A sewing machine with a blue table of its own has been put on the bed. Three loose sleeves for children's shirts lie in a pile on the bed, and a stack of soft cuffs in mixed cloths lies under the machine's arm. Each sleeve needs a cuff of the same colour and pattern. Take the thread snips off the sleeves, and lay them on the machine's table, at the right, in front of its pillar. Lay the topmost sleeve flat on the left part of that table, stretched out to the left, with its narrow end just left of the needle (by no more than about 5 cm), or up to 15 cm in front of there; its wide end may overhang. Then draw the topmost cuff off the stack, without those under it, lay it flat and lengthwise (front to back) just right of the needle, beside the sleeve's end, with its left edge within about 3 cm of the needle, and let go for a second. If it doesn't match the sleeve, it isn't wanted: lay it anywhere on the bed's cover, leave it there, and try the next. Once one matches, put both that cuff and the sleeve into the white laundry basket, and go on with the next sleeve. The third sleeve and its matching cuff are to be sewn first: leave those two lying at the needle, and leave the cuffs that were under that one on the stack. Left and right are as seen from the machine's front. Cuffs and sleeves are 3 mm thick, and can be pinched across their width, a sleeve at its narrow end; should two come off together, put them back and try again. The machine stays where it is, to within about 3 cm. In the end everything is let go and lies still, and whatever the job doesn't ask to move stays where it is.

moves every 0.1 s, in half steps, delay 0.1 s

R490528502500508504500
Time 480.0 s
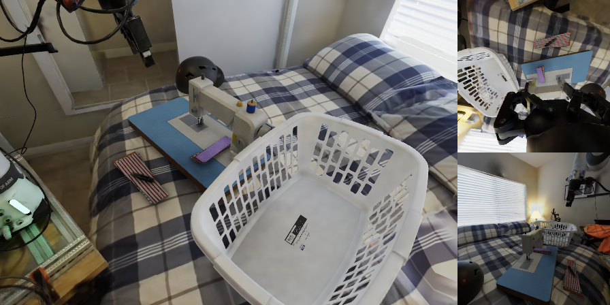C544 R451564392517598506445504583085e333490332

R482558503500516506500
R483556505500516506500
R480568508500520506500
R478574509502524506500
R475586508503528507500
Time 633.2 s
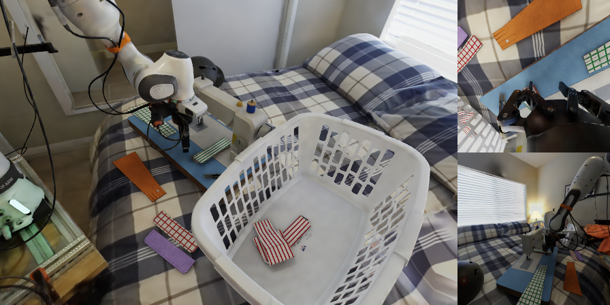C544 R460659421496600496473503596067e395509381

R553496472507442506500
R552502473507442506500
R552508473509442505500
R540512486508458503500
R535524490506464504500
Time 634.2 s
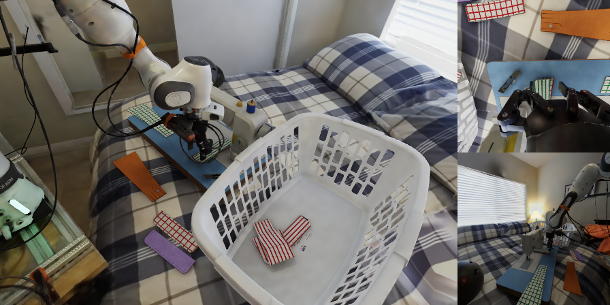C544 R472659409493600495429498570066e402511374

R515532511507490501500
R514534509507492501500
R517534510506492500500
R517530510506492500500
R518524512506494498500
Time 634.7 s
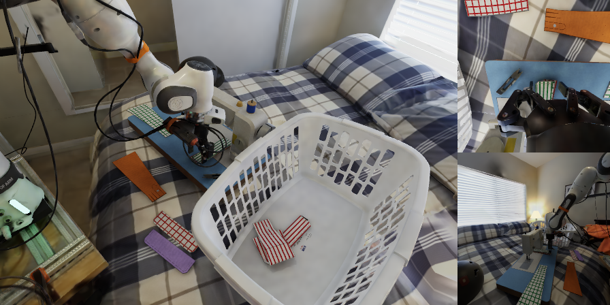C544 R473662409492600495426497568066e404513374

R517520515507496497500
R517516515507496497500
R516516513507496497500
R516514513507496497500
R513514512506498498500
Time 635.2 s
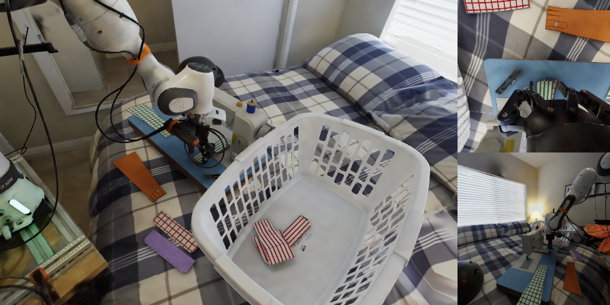C544 R473663409492600496426497567066e405515374

R509512507
R506506504
hold
hold
R498496501
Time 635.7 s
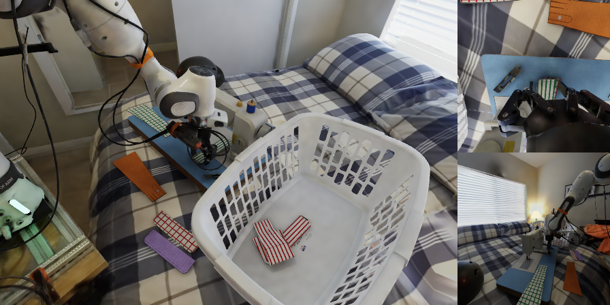C544 R475665410493600498425496566066e407516373

R498496501
R497498499
R497498499
R497498499
R497498499
R497498499
R497498499
R497498499
R497498499
R497498499
R497498499
R497498499
R497498499
R497498499
R495496498
R493494499
R493494499
R493494499
R493494499
R493496499
R496496500
R496496500
R498498501
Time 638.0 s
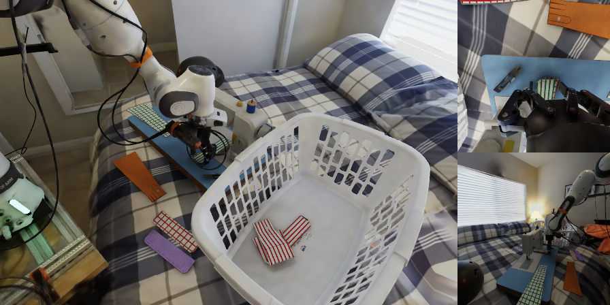C544 R474665410493600498425496566066e407516373

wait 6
R504502499
R506504500
R504504500
R504504500
R505504502
R505504502
R505504502
R505504502
R505504502
R505504502
R503504501
R503504501
R503504501
R503504501
hold
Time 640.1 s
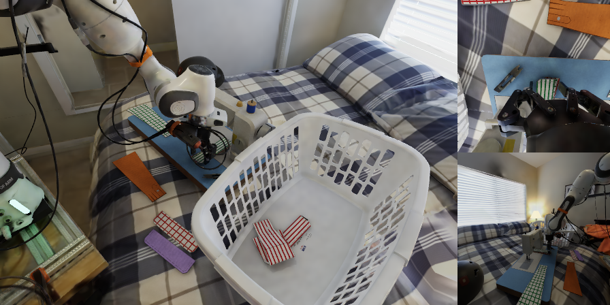C544 R475665410493600498425496566066e407516373

hold
hold
hold
hold
R497498499500498500470
R497498499500498500470
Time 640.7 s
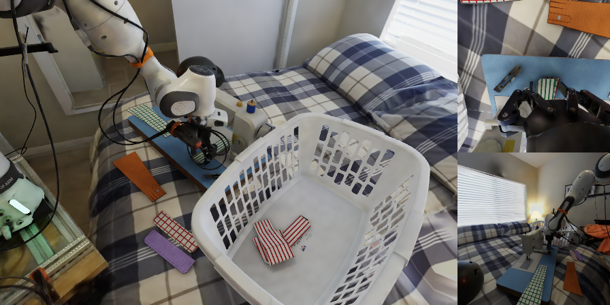C544 R475665410493600498425496566064e407516374

R497498499500498500474
R497498499500498500484
R497500499500498500489
R497500499500498500489
R497500499500498500489
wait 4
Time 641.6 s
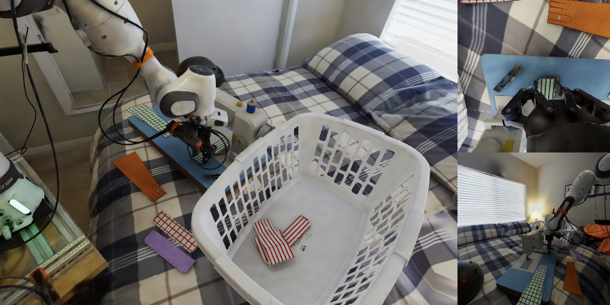C544 R475665410493600498425496566047e407516374

R497482499
R499464498
R497452499
R497442499
R497452499
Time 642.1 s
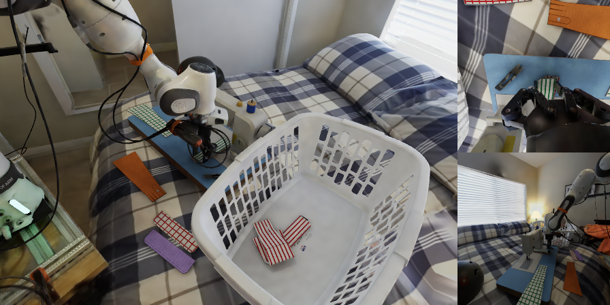C544 R475663410493600497424496565047e406515373

R493466499
R491480499
R491490499
R494492500
R494492502
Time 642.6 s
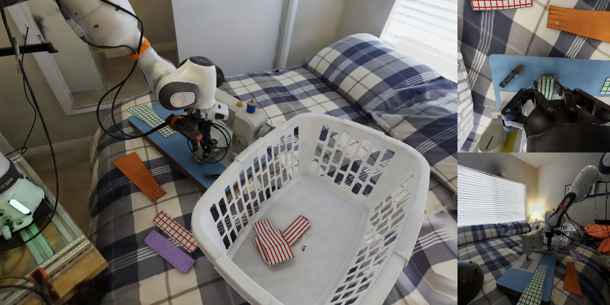C544 R475659410493600497424497565047e404513373

R496490501
R496490501
R498494501
hold
hold
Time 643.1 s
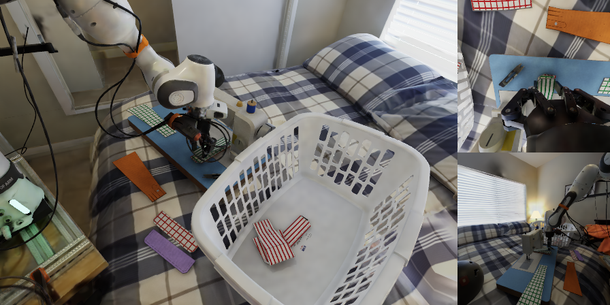C544 R475657410493600497424497565047e403512372

hold
hold
hold
hold
hold
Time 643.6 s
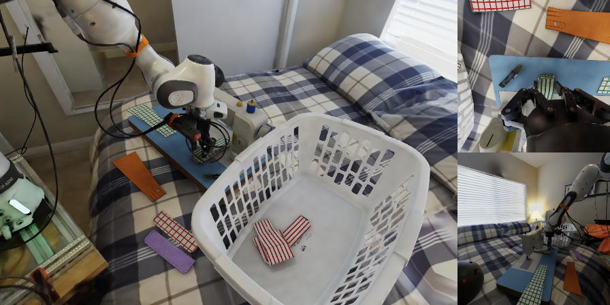C544 R475657410493600497425496566047e403511372

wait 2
R483500522500502500490
R464498545
R449498566500506500490
R438498577499508498490
R437498579499508498490
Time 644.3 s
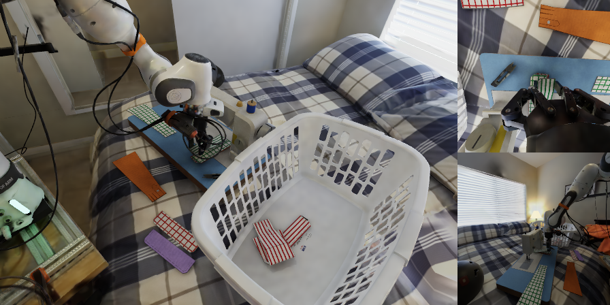C544 R470658416491600498425495566047e402511374

R440506576499508496490
R450510568499508496490
R458516558499508496490
R474514543500508496490
R483522533500506494490
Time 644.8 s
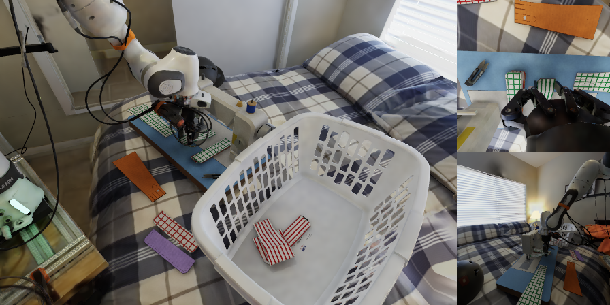C544 R459659429490599498426494567047e399511379

R489528526500506494490
R489532522500506496490
R493532520499506496490
R497532514499504496490
R503532512500504496490
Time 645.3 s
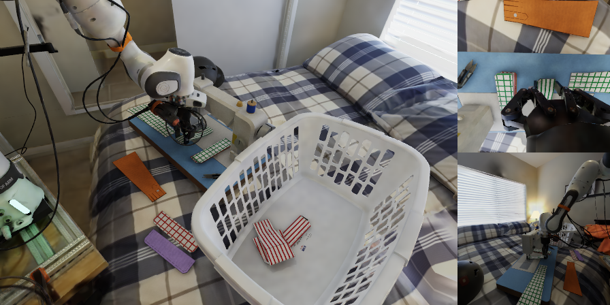C544 R455662433490599498427494568047e399512381

R506530510500504494490
R506532509500504494490
R505530507498504494490
R507524506498504494490
R509518505498504494490
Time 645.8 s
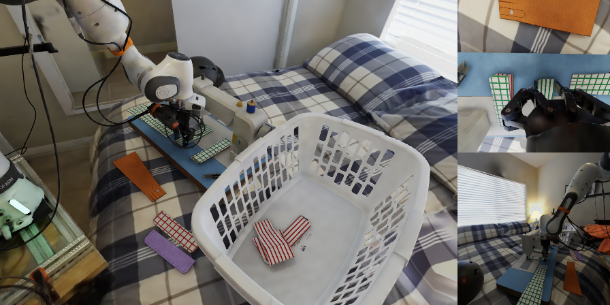C544 R453665434490599498428494569047e400514383

R511514506500502494519
R513512506500502494519
R513512506498502494519
R510512504498502494509
R510510504
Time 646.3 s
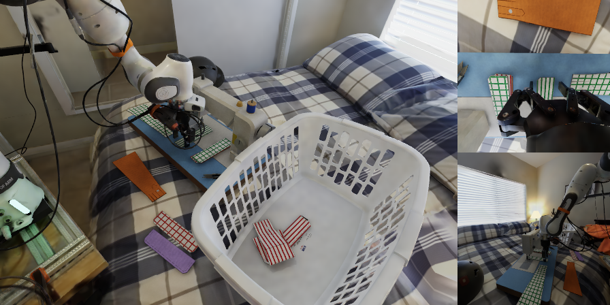C544 R454666434491600498428494569066e400514383

R509508505
R508504503
R506502500
R506500498
hold
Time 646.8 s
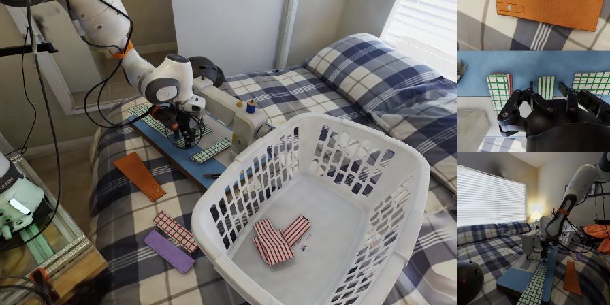C544 R454667435492600498428496570066e400515385

hold
hold
hold
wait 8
R497500499500500500471
R497500499500500500471
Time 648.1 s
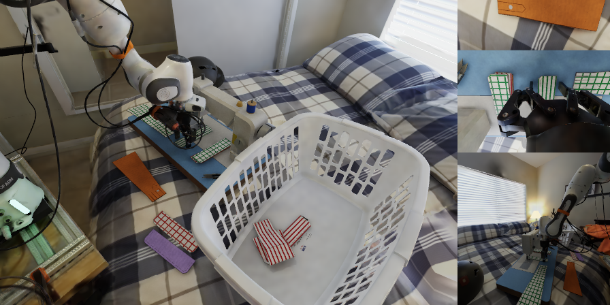C544 R455667434493600497428497570064e400515385

R497500499500500500474
R497500499501500502484
R497500499501500502489
R497500499501500502489
R497500499501500502489
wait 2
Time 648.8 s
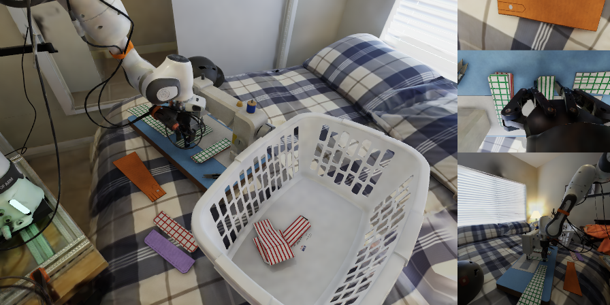C544 R455667434493600498428496570047e400515385

hold
hold
R488468498500506500490
R481436495499512498490
R470396495499528496490
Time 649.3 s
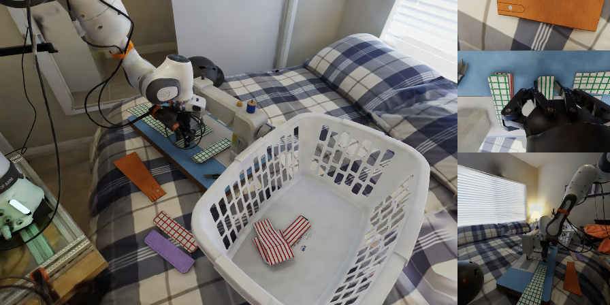C544 R455667434492600498429496570047e400514384

R461364494498540494490
R457354494498550494490
R454360493500554494490
R458378487500558494490
R463394483500558494490
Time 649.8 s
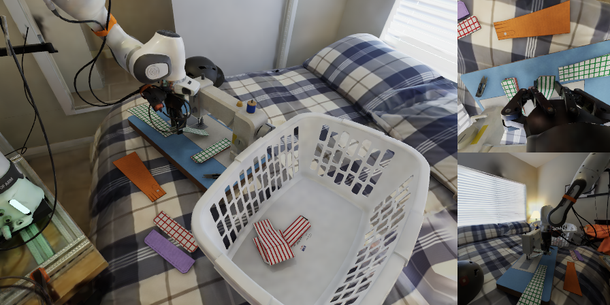C544 R451647434494600498448499586047e389503379

R468410478500560494490
R472418479500560496490
R476426477500560496490
R480432476502558495490
R484440472502558495490
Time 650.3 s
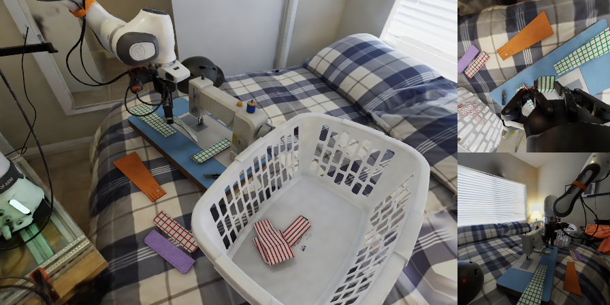C544 R447633431497600497482502598047e378495372

R485444469503558497490
R488452466503560497490
R492456464503560497490
R495464461503560497490
R496468458504558499490
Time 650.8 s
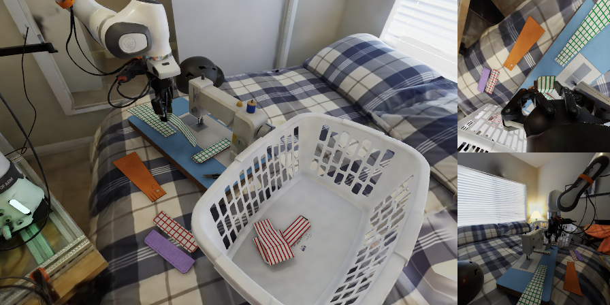C544 R447626424499600497517503598047e372492367

R501476454504558499490
R504480451504558499490
R509484447504560499490
R513488445504560499490
R516492442506560498490
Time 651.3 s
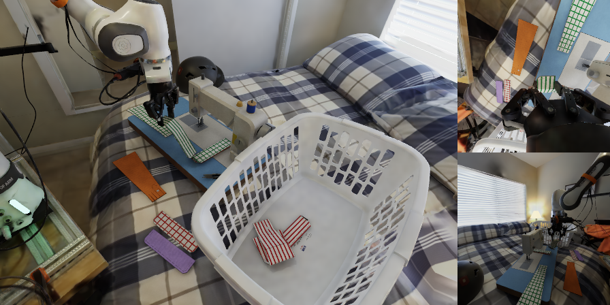C544 R449625414499600497551503586047e369490363

R517496439505558496490
R520502438505558496490
R524506436505558496490
R527512433507560495490
R532518429507560495490
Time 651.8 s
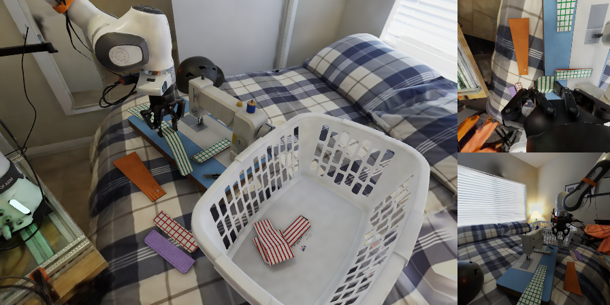C544 R452627401498600497578504563047e369490361

R534526428507556495490
R536532428505554496490
R532530446505544496490
R535536447503538497490
R537542446503536497490
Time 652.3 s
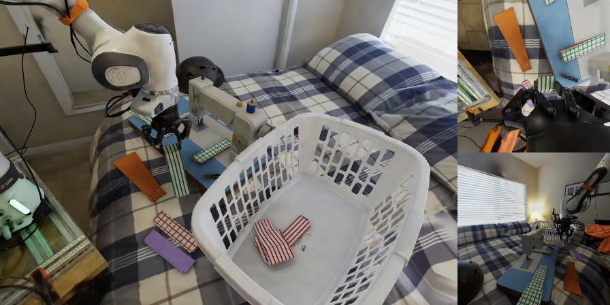C544 R457632386498600498593503536047e373491359

R540548439502536495490
R535538454502528495490
R533544454502518495490
R533550454503510497490
R537560446505506496490
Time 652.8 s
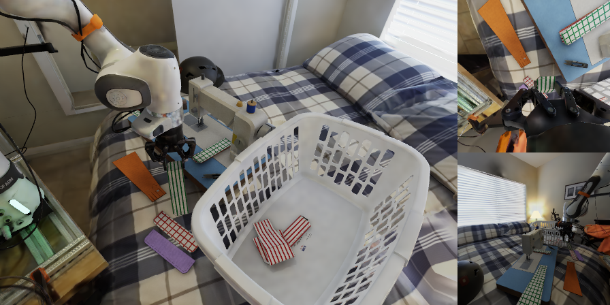C544 R460639375497600498598503520047e379493360

R533550454503504497490
R532560457502488495490
R530568462502472495490
R527560472502472495490
R524562480502464495490
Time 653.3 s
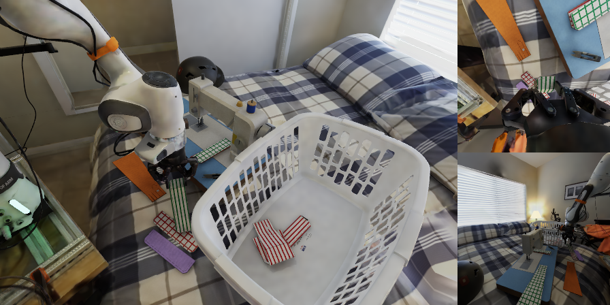C544 R462650366497600499597503526047e388497361

R521560487502456495490
R517560493502450495490
R514562497502448495490
R511562500502446495490
R510560503502446495490
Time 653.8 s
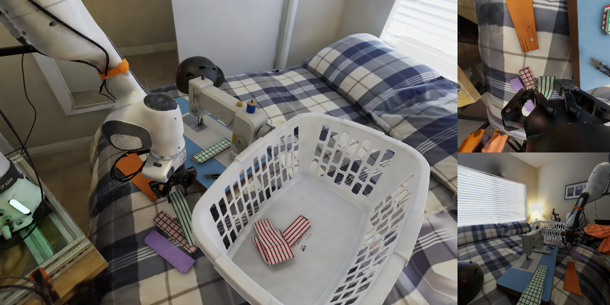C544 R461662363498600499585503552047e396503361

R512542504502460495490
R512538504502466495490
R514534503500468496490
R514532503500470496490
R514528503500476496490
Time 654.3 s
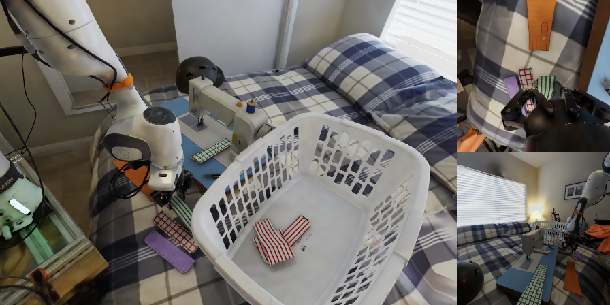C544 R459670364498600500570502571047e403508360

R514526503500482496490
R516522502500486494490
R515520500500488494490
R515520500500488494490
R515520500500490496490
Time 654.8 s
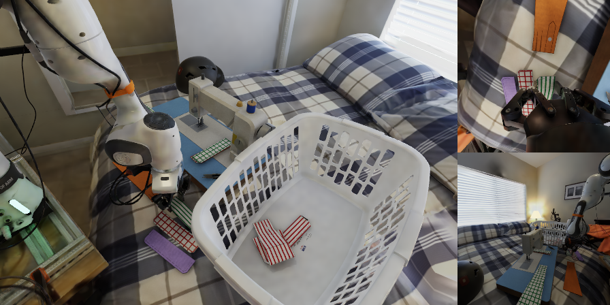C544 R458674365498600500563501578047e406511360

R515516500500492496490
R519510499500494496519
R519506499500494494519
R521502498500496494518
R519502499500496494509
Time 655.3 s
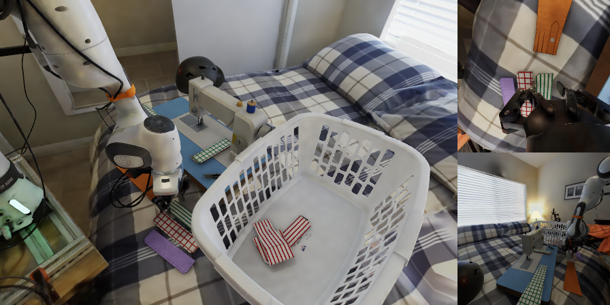C544 R457677366498600500561501579061e407512360

R518500497500496496500
R518500497
R516502496
R510502498
R506502500
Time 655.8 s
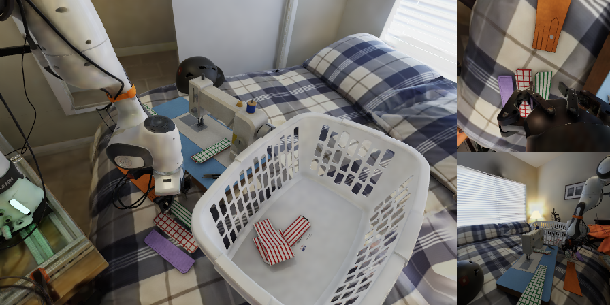C544 R459677365499600500560500580066e408513360

hold
hold
hold
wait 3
R500474506500494500500
R501448514500486500500
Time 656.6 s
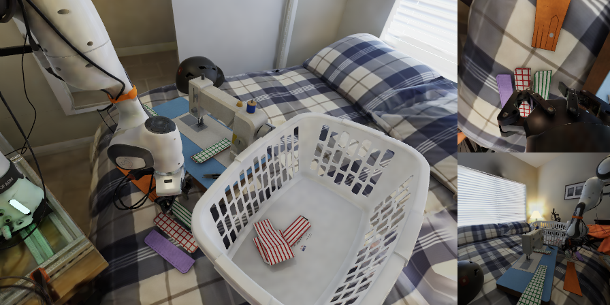C544 R460677365500600500559500581066e408513360

R506436530501472502500
R504428543501460502500
R504434552500452504500
R503446555500450504500
R503458555500448504500
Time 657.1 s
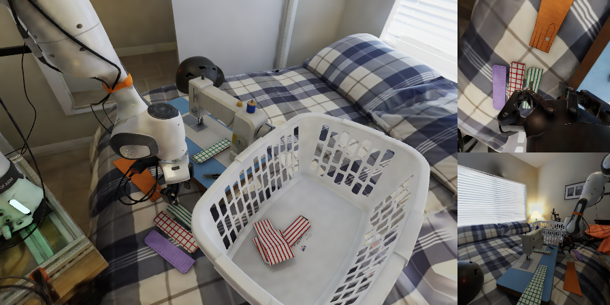C544 R463669372501600501541499591066e404509360

R503468555500448504500
R504472554500448504500
R506474553498448505500
R508474553498446505500
R511476554498446505500
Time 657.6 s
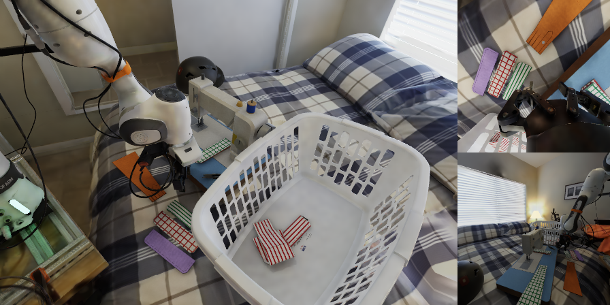C544 R465665383499600502508498600066e402507361

R512476556498446505500
R514478557499448507500
R514480557499448507500
R517482558499448507500
R517486558498448505500
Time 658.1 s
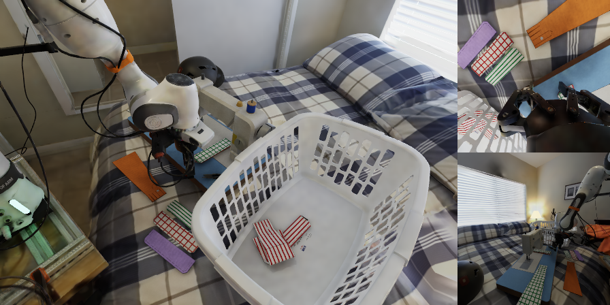C544 R468661394497600501474498596066e402507362

R517488560498448505500
R517494560499448507500
R517496560499448507500
R513500544499462507500
R512512536498468505500
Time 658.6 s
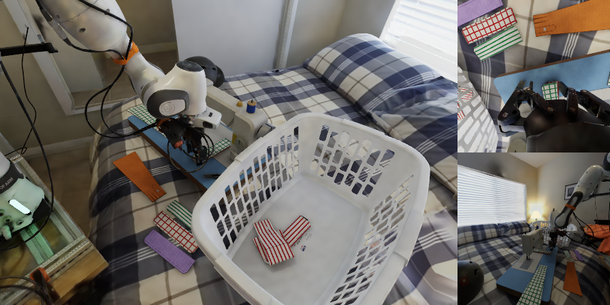C544 R471658405495600500444497583066e403509364

R510520530498474505500
R507524529498476505500
R506522526498480505500
R504522520498486505500
R501522514497490503500
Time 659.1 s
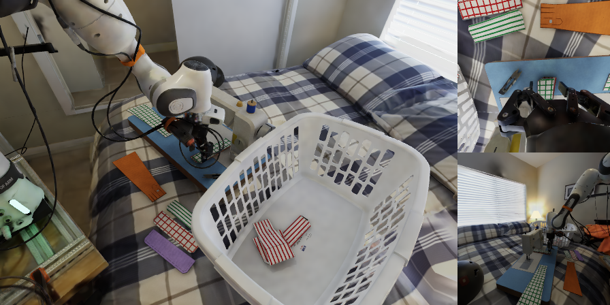C544 R473661410494600500431496573066e407513365

R498522512497494503500
R497522510497496503500
R497522510497496503500
R497516510
R497512510
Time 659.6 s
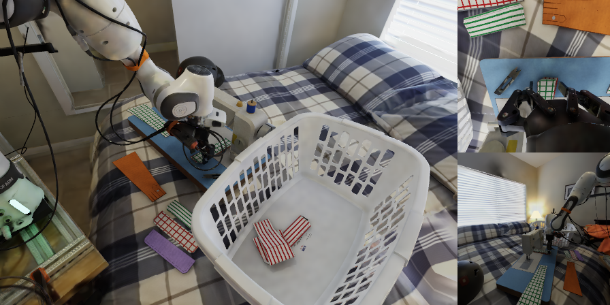C544 R474664410493600499429495571066e409516366

R497506508
R497502508
R497502508
R496502506
R498502505
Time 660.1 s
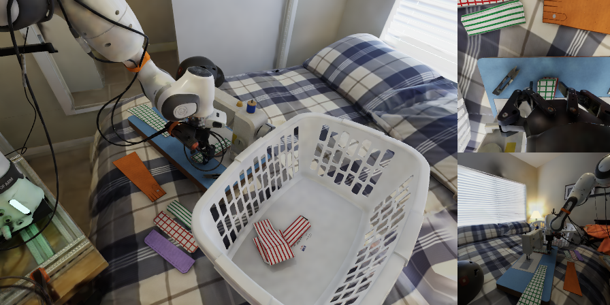C544 R474665411493600500429495570066e410517366

R498502501
hold
R500500496
hold
hold
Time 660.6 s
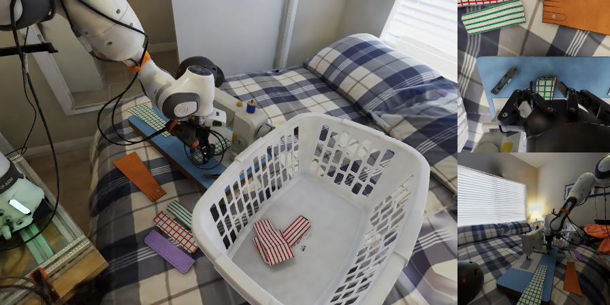C544 R474666412492600498428496569066e410517367

hold
hold
hold
R499498503500500500470
R499498503500500500470
R498498501500500500474
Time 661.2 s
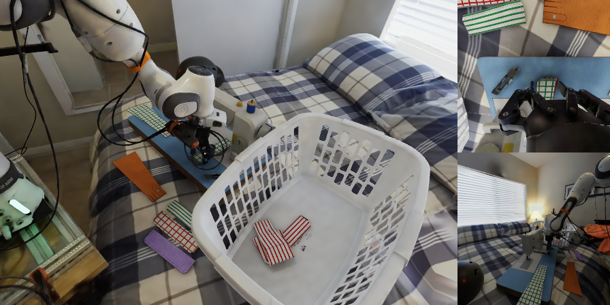C544 R474666411492600498428496569057e410517367

R498498501500500500484
R498500501500500500490
R498500501500500500490
R498500501500500500490
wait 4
R500482500
R499462498
R499452498
R498442501
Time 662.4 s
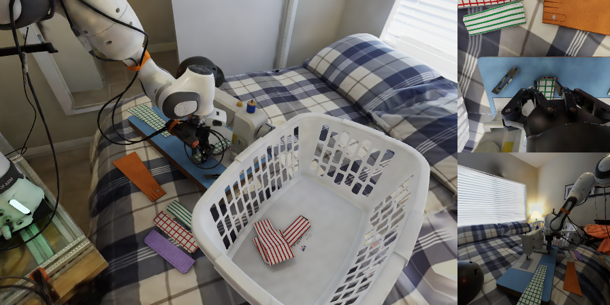C544 R474665411492600497428496569047e409516368

R496454500
R493468499
R490482497
R488490496
R488492496
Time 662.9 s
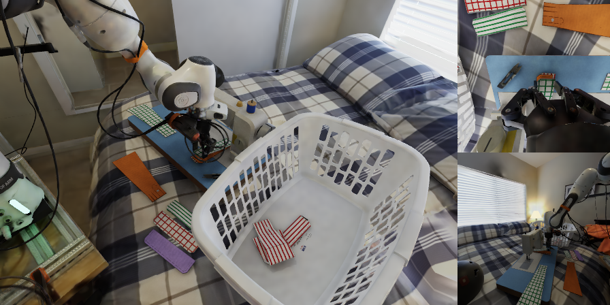C544 R475659412493600497428497569047e407514367

R490490497
R495490498
R499492496
R501496497
hold
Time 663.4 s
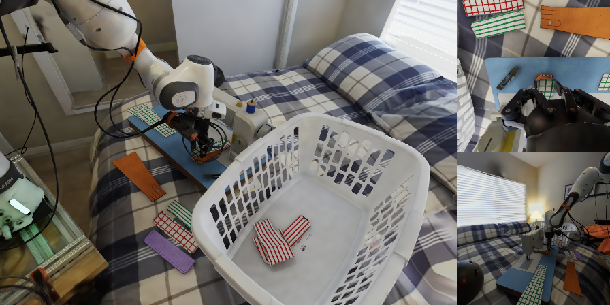C544 R473658412492600498429496570047e406512367

hold
R501504502
R501504502
R501504502
R503502501
R503502501
R503502501
R503502501
R503502501
R503502501
R503502501
R503502503
R503502501
R503502503
R503502503
R486500523
R468498545
R449500566
R436502577
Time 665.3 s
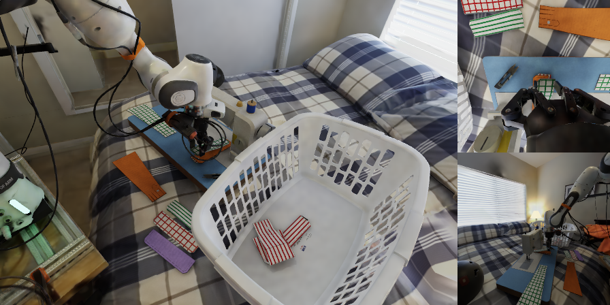C544 R472658414492600498427495569047e405512367

R435502575
R438508570
R447512560
R455514550
R467514535
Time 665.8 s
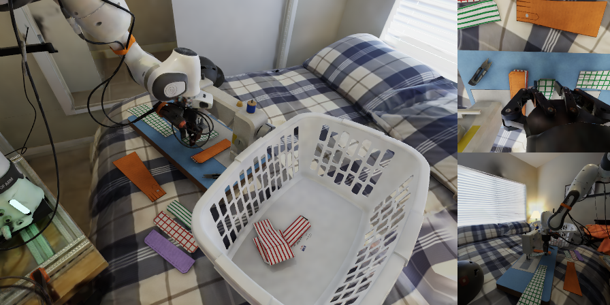C544 R461659429492600499427495568047e403512373

R476520525
R481524516
R484526513
R487526510
R490524506
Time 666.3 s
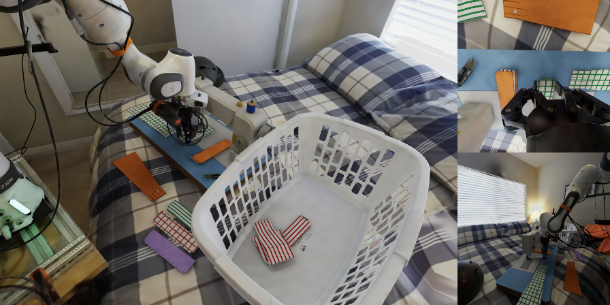C544 R456662434491600499427494568047e403513376

R494524500497504497490
R497524497496504495490
R499524496496502495490
R499522496496502495490
R499516496494502496490
